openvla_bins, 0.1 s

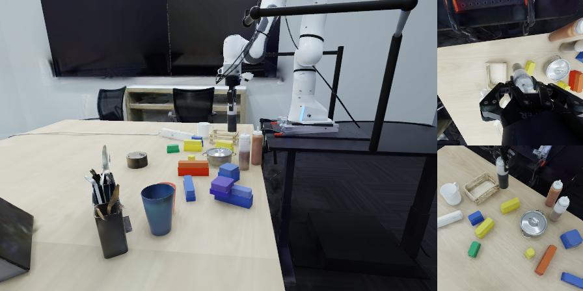R 71 -194 1257, 2 95 32, -22 31 -92, 49. Camera 430, 0 -95 -31

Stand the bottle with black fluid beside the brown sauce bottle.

138 134 110 127 128 128 26
